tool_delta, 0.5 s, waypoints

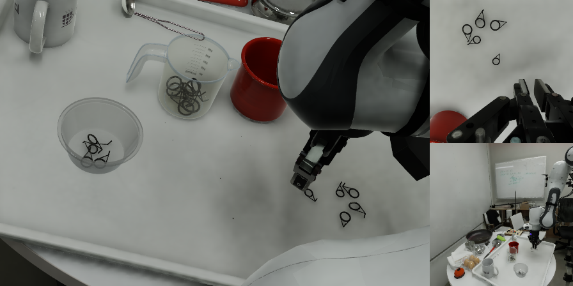R 278 624 480, 1 100 -1, -53 0 -85, 15. Camera 705, 21 76 61, 97 -26 0

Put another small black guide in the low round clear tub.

R575473522500499484499
